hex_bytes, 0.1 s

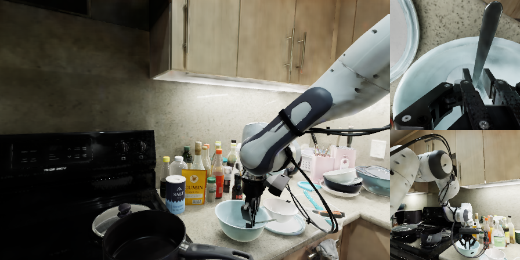R 200 387 606, 1 100 0, -57 1 -82, 22. Camera 442, 0 11 99, 100 -3 0

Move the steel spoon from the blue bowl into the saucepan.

80080080081580B800FFF
